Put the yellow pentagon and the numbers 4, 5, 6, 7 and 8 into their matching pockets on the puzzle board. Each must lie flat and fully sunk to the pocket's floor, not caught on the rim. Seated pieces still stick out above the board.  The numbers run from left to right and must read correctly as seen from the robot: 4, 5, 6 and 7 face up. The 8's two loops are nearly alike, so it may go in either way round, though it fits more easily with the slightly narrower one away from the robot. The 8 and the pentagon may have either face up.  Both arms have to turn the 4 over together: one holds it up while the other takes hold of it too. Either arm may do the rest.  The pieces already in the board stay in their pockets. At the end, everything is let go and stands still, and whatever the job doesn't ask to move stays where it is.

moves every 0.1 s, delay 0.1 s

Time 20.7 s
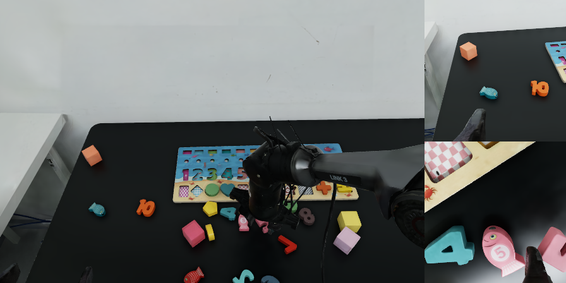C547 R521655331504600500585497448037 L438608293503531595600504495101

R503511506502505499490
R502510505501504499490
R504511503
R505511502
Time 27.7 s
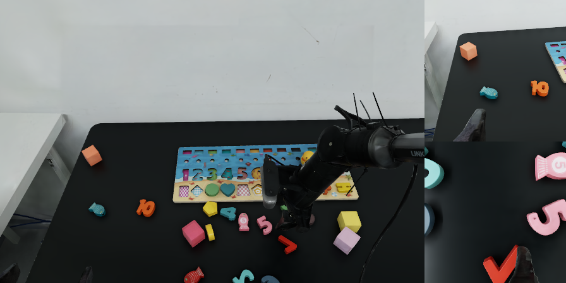C547 R527647333469595502504499600049 L438608293503531595600504495101

R498498502
R499499501
R499499501
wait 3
R496510501
R493519501500501500500
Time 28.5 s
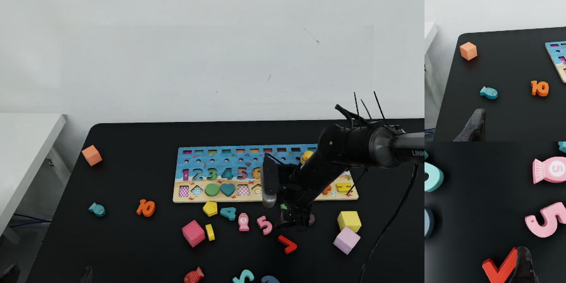C547 R527647334468595502504499600049 L438608293503531595600504495101

R491525501
R491526500
R492523498498500499500
R494516498
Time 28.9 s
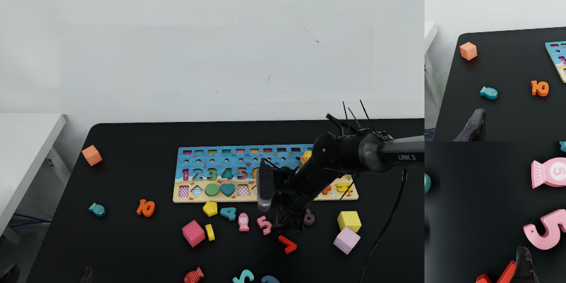C547 R525653335468595503506499600049 L438608293503531595600504495101

R495514498
R494512498
R493513498
R493513497
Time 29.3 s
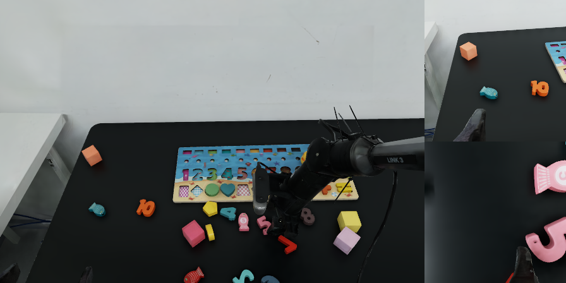C547 R524656335469595502506499600049 L438608293503531595600504495101

R495510497
R495509497500500500500
R495509498
R496509498
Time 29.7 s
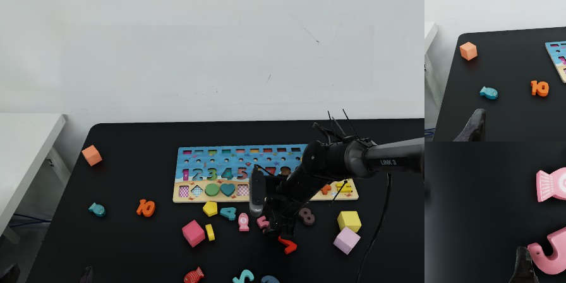C547 R522657335468595503506499600049 L438608293503531595600504495101

R498508496
R498507496
R499506497
R499506497
R499506497
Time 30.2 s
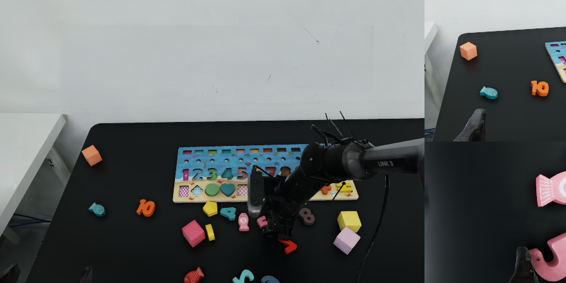C547 R521658335468595503507499600049 L438608293503531595600504495101

R499505497
R499502498
hold
hold
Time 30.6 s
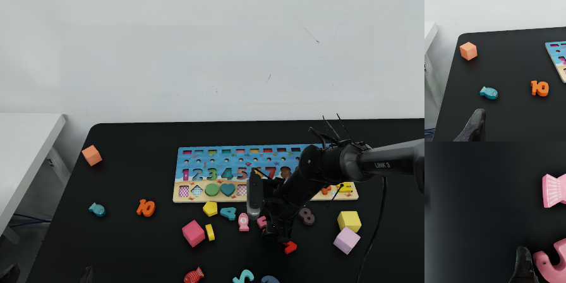C547 R521659334468595503506499600049 L438608293503531595600504495101

hold
R501500500500500501460
R501500500500500500460
R501501500500500500460
R501501499500500500460
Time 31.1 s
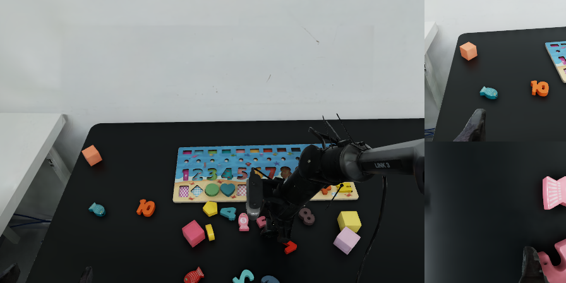C547 R521659334468595503506499600040 L438608293503531595600504495101

R501501499500500500460
hold
R501501498
hold
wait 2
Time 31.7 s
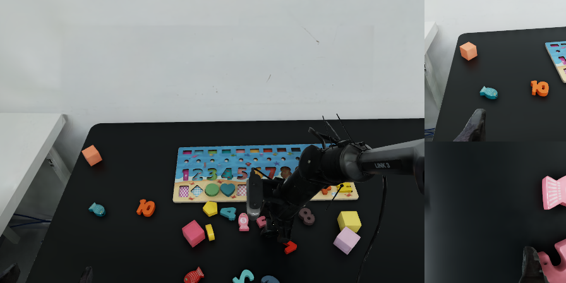C547 R521659334468595503506499600040 L438608293503531595600504495101

R499490500
R498480500499500501490
R497471502
R497465503
R492463516500504500490
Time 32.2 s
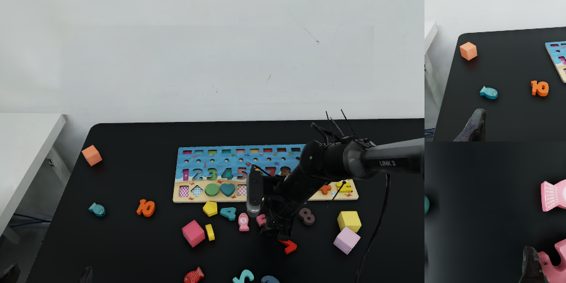C547 R520655334467594502506500600040 L438608293503531595600504495101

R489462527499509500490
R487470538499513499490
R488480542498515498490
R491491539498514498490
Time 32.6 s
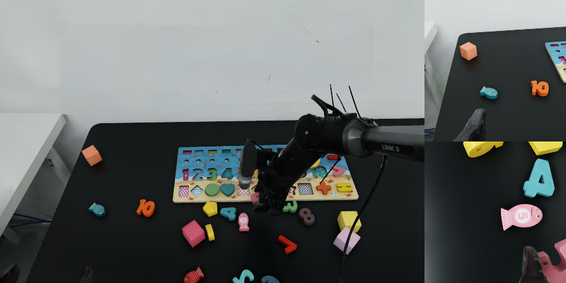C547 R517645343467594505516500599040 L438608293503531595600504495101

R492499538498513498490
R491502540498513498490
R490504541499514498490
R492507538500514498490
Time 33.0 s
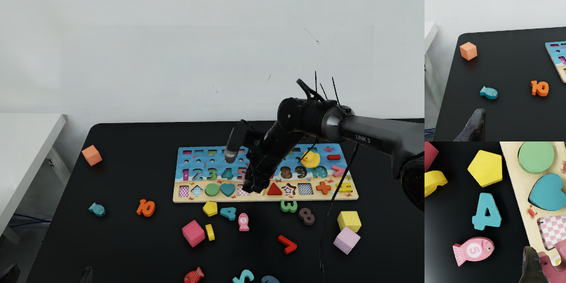C547 R512645356469595508529501596040 L438608293503531595600504495101

R494509533501513498490
R496509528501512499490
R497507523501510499490
R498504519501508499490
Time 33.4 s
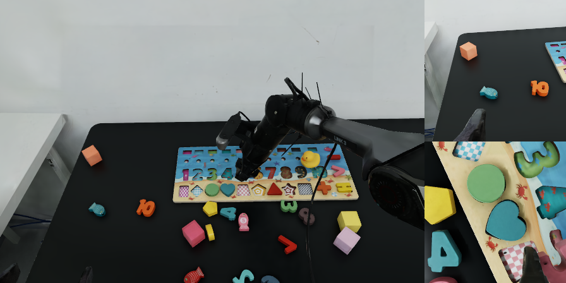C547 R510650366472595512542501591040 L438608293503531595600504495101

R500504513502507499490
R501504509502507500490
R501505507502506500490
R501506507502506500490
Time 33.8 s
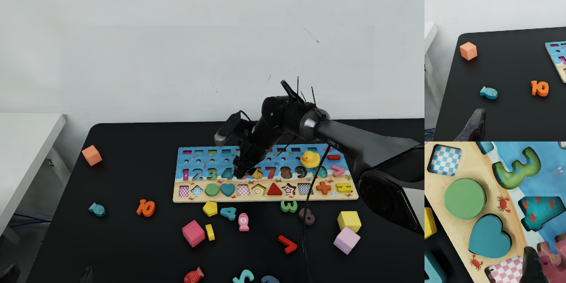C547 R510652369473595514549501587040 L438608293503531595600504495101

R502507506502506499490
R502508505502505499490
R501506505502505500490
R501503504502503500490
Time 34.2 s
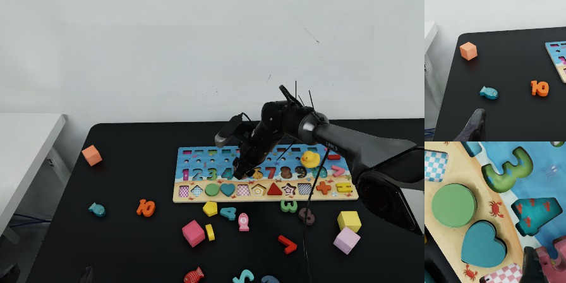C547 R510655370474595516554500584040 L438608293503531595600504495101

R500500504
R500499504
R500498504
R500498504
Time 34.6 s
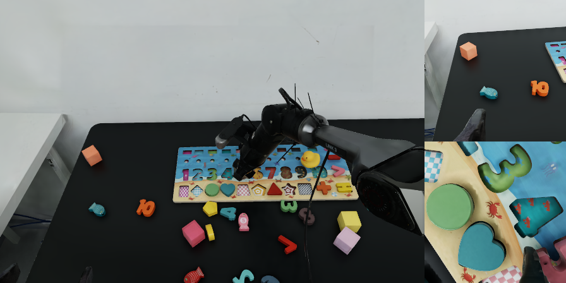C547 R511656370474595517555500584040 L438608293503531595600504495101

R500497504
R500497503
R499498502
R499498502
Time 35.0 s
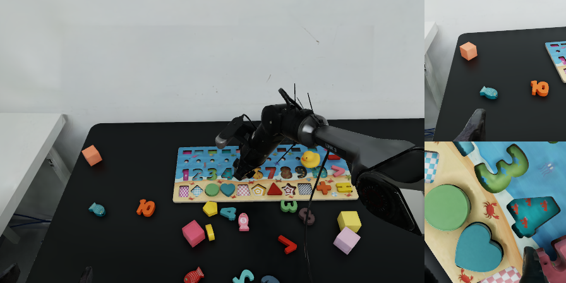C547 R511656370474595518555499583040 L438608293503531595600504495101

R499498501
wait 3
R501501499
R502503499499500499490
R502505498
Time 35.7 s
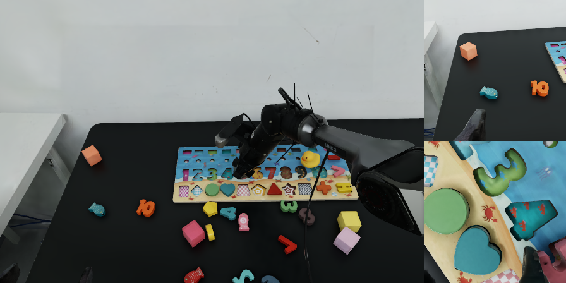C547 R511655371474595519555499583040 L438608293503531595600504495101

R502506497
R502507497
R502508496498500499490
R502507496
R502506496
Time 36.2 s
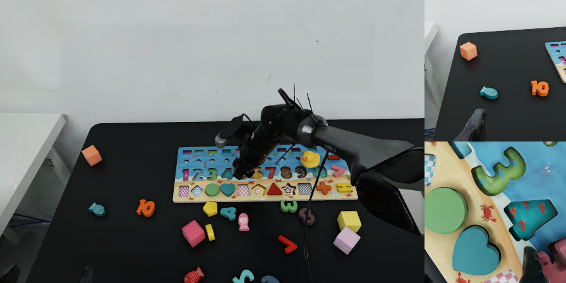C547 R511656371474595519555498583040 L438608293503531595600504495101

R502505497
R502505497
R502505497
R501504497
R501503497
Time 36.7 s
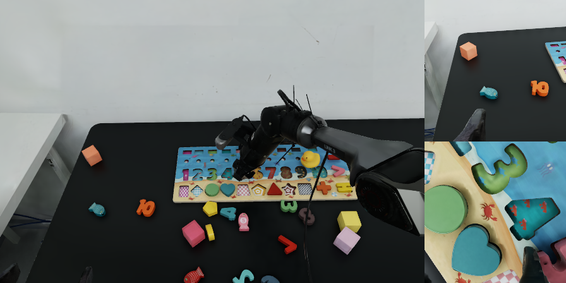C547 R511657371475595518555499583040 L438608293503531595600504495101

R501502498
R501501498
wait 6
R500500501
R499500501
R499501501
R499502501
R499504501
R499506501
R499505501
R500505501
R500505501
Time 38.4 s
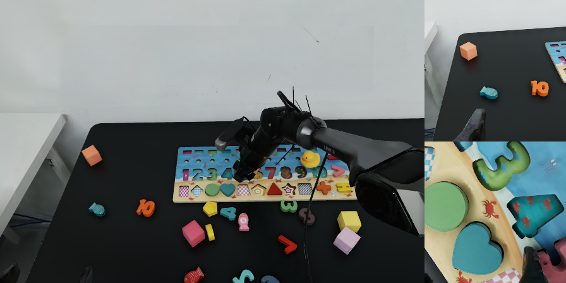C547 R511658370475595517556499583040 L438608293503531595600504495101

R500505501
R500505501
R499504501
R499502502
R499502501
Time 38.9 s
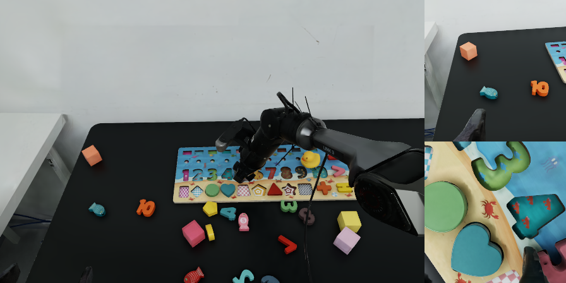C547 R511659370475595517556499583040 L438608293503531595600504495101

hold
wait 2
R500502500500501500514
R500501500500500500510
R500501500500500500508
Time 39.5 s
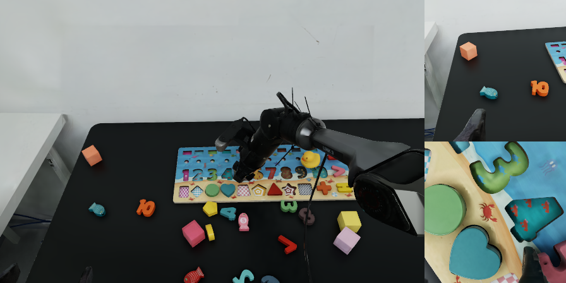C547 R511659371475595518556499583045 L438608293503531595600504495101

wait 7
R501498500
R500496500
R499491500
R499486501
R498475504
R497463507501501499500
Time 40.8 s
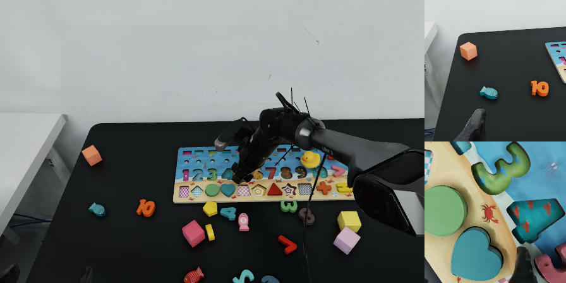C547 R511658370475595517555499583050 L438608293503531595600504495101

R496455506502496504500
R495453502503492509500
R494455493505488514500
R496456487507488518500
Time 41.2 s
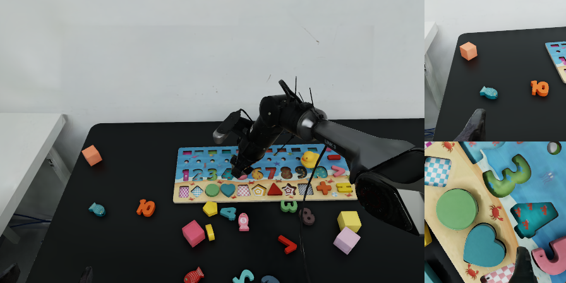C547 R510651370472595514551502586050 L438608293503531595600504495101

R499470478508491518500
R499482472508494516500
R499488475508497513500
R499492474508499509500
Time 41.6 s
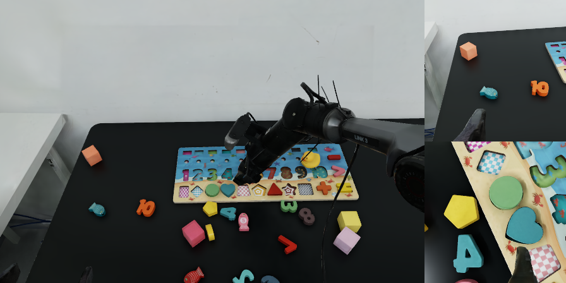C547 R509647359455589513541508591050 L438608293503531595600504495101

R500492474509501507500
R500492475509502506500
R497492478508502504500
R494491482507502502500
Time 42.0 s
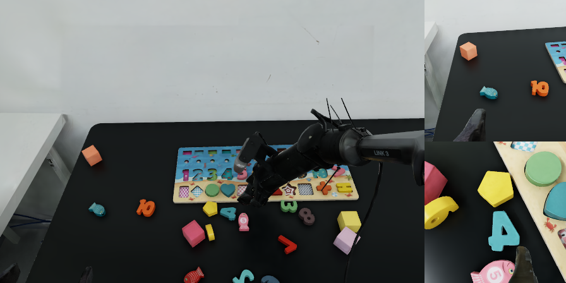C547 R511649349451585517541506591050 L438608293503531595600504495101

R494490486506502501500
R495489489505502501500
R495488492505502501500
R495488495504502501500
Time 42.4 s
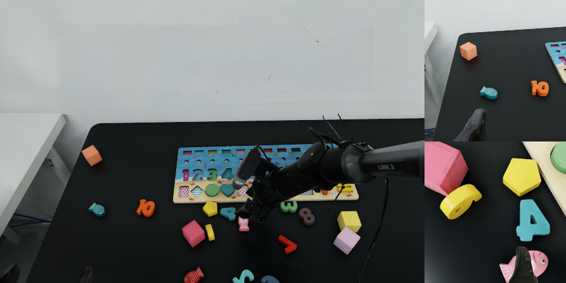C547 R510651342452585520543503590050 L438608293503531595600504495101

R496488496504501501500
R496488497504501502500
R496488496504501502500
R496488496503501502500
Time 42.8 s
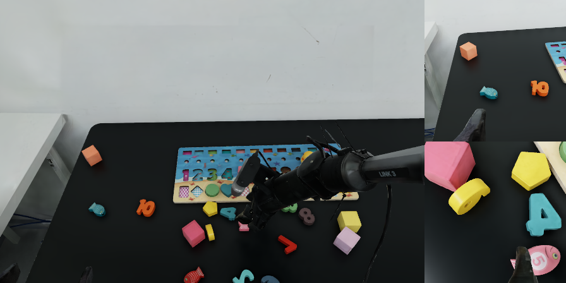C547 R510652340453585522544501590050 L438608293503531595600504495101

R496487499503501502500
R496487502503500502500
R496486503503500502500
R496486503503500502500
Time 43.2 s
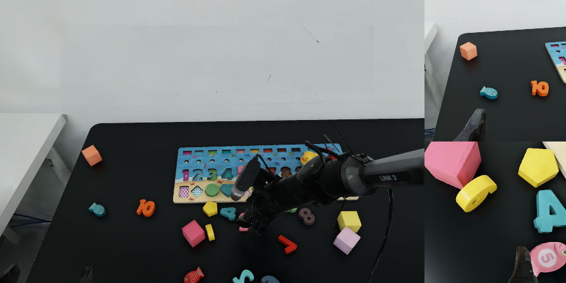C547 R510652338453585523545501590050 L438608293503531595600504495101

R496486503503500502500
R497486504503500502500
R498489503
R498494502
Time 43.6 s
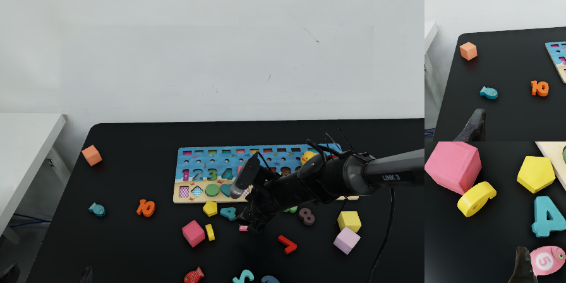C547 R510650339452585524544500590050 L438608293503531595600504495101

R499497501
hold
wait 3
R495511502499500499491
R491519504499500499491
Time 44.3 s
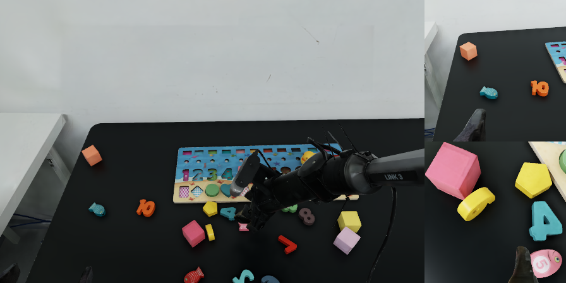C547 R509648339452584525544499590048 L438608293503531595600504495101

R489525505499501499495
R490524505
R491520505499501499500
R494512505
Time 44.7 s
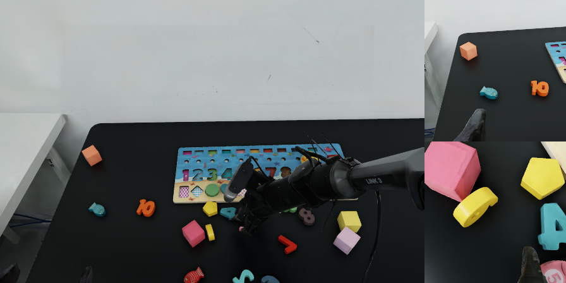C547 R507655340453585524545500589041 L438608293503531595600504495101

R493509505
R493508505500500500500
R492508505
R492508504501500501500
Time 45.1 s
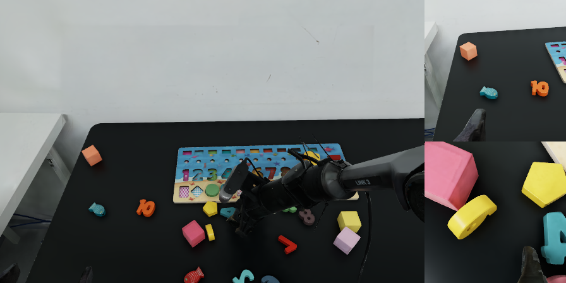C547 R504657341453585524545500589041 L438608293503531595600504495101

R494507503
R494506504
R493505506
R494504505
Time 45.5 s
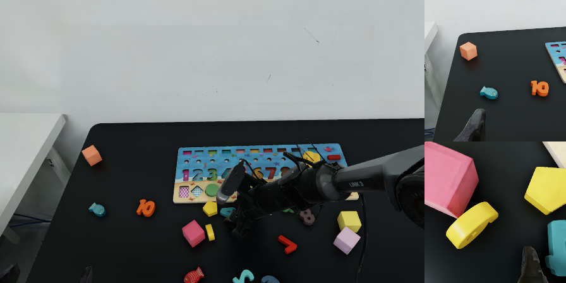C547 R503659342452584525545499589041 L438608293503531595600504495101

R496503503
R498504501
R499504501
R499504501
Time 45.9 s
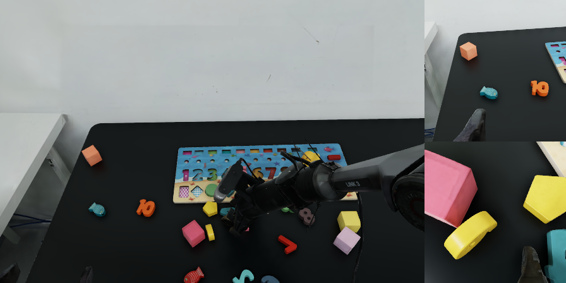C547 R502659342452584525546499589041 L438608293503531595600504495101

R499503502
R499503501
hold
hold
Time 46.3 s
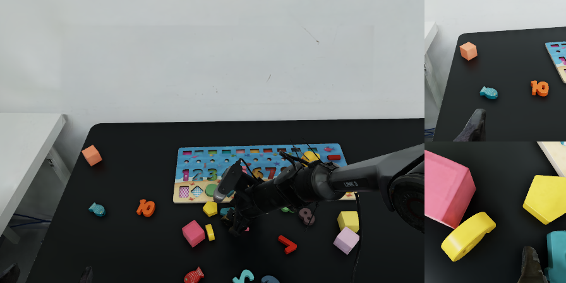C547 R501659343452584525545499589041 L438608293503531595600504495101

hold
hold
hold
R500500500500500500460
R500500500500500500460
